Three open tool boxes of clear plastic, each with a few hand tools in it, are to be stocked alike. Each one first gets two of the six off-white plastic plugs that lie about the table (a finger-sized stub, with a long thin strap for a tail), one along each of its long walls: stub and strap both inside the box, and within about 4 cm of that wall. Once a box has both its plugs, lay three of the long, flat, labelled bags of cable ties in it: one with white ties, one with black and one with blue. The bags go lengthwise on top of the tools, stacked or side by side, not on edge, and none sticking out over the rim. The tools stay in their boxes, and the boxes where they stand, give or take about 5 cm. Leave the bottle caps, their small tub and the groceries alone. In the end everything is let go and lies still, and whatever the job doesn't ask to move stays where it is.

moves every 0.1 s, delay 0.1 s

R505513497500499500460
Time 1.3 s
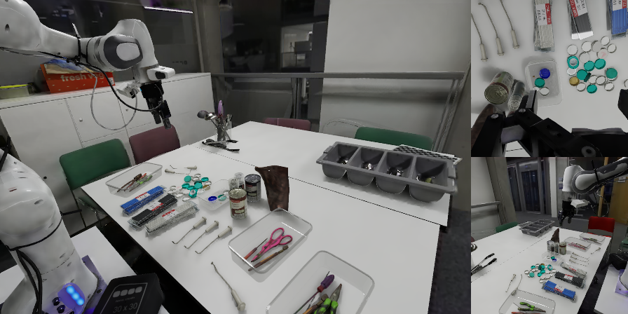C525 R428562458507599509438497578087e359485351

R509525493499499500460
R514537490499498501460
R518544488499498501466
R520546488499497501476
R521545488499497500486
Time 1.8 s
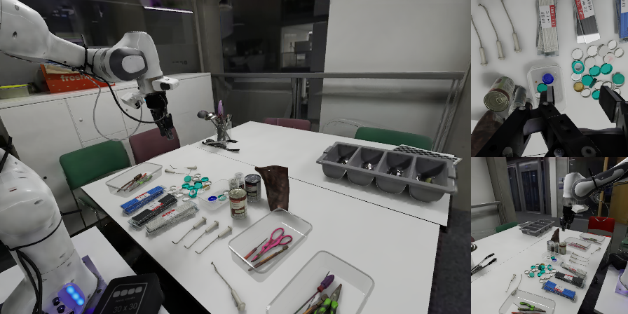C525 R431572455505600508437497578048e360484352

R521544488499496500500
R521544487498496500500
R521544487498496500500
R522544487498496500500
R522544487498496499500
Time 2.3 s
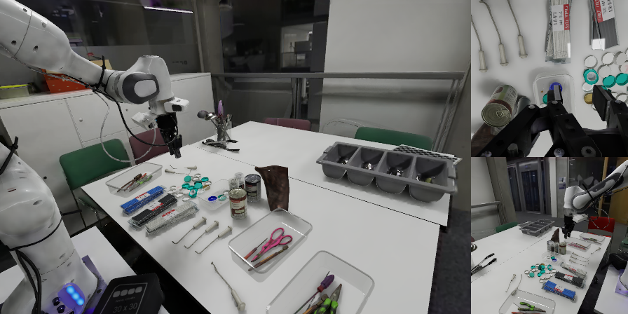C525 R436589451503600507435497576039e366484357

R522544487498496499500
R522544487498496500500
R522544487498496500500
R522545487498496500500
R522545487498496500500
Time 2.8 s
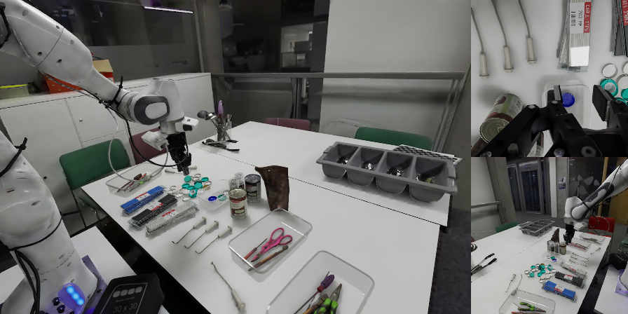C525 R442606447502600505432498573039e373484364

R522546487498496500500
R522546488498496500500
R522546488498496500500
R521546488498496500500
R520546489498496500500
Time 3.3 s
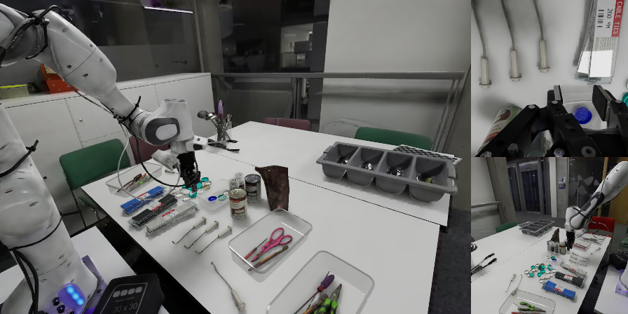C525 R448623442500600503430498571039e383486373

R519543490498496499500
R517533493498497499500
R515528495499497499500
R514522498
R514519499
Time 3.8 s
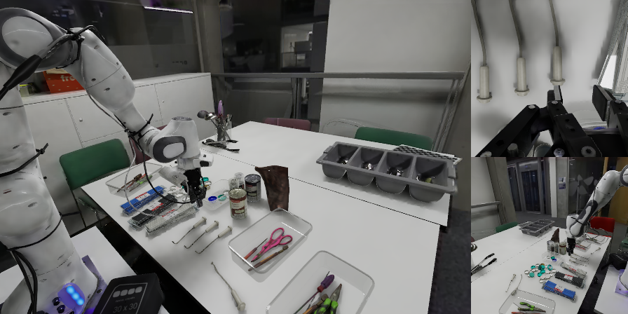C525 R451637439500600501428500569039e392490381

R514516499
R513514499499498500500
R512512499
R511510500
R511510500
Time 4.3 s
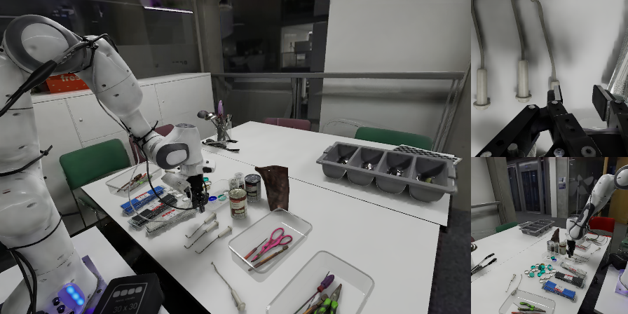C525 R453643438499600500427500569039e396492385

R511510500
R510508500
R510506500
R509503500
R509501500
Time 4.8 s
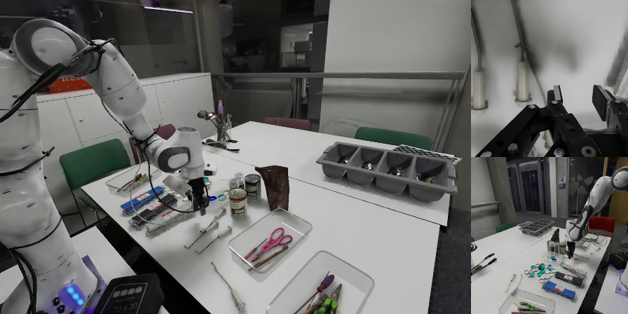C525 R453646438499600500427500569039e398493387

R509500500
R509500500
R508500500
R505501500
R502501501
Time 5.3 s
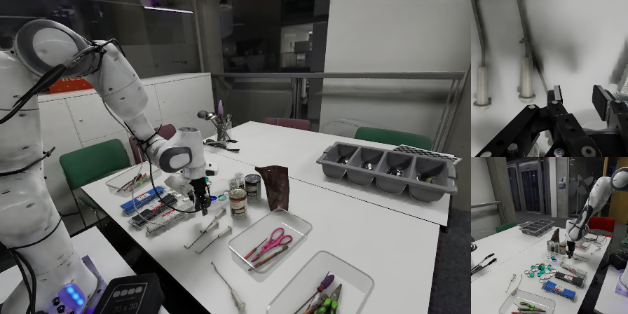C525 R455646438500600500427500568039e399494387

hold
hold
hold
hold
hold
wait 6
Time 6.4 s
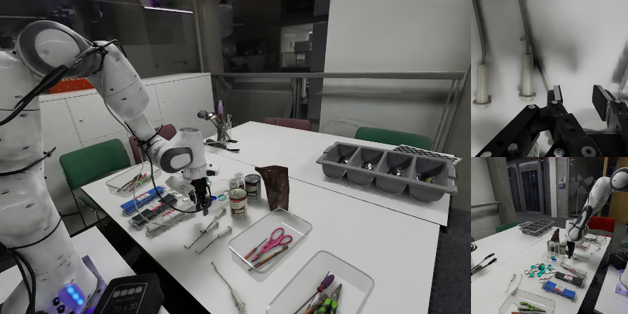C525 R455646438500600500426500568039e400494387

R510492505503497498492
R519484511505495495492
R528477516509492493494
R533472518510490492500
R528476515509491494500
R521482511507494496500
